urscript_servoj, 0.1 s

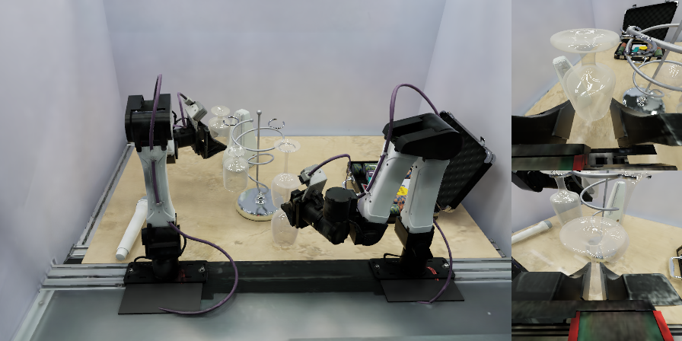R joints 95 92 15 76 64 -2, 127 -1 122, 85 52 -2, 52 -85 4, 20. L joints 6 98 42 54 69 11, 398 190 171, 45 -89 -2, -88 -44 -16, 67. Camera -726 118 761, 85 -3 -53, -3 -100 1
servoj([1.6558, 1.6020, 0.2616, 1.3206, 1.1124, -0.0326]) # right
rq_move(197) # right
servoj([0.1133, 1.7139, 0.7347, 0.9385, 1.2088, 0.1884]) # left
rq_move(61) # left

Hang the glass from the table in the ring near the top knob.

servoj([1.6571, 1.5972, 0.2973, 1.2953, 1.1171, -0.0285]) # right
servoj([0.1163, 1.6940, 0.7031, 0.9683, 1.1979, 0.1819]) # left
rq_move(94) # left
